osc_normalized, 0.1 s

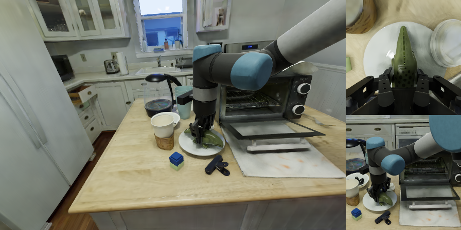R 638 83 39, 0 0 -100, 15 -99 0, 41. Camera 377 410 350, 71 -53 -46, -63 -78 -7

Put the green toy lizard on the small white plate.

[0.000, -0.001, -0.006, 0.000, 0.000, 0.000, 0.99]
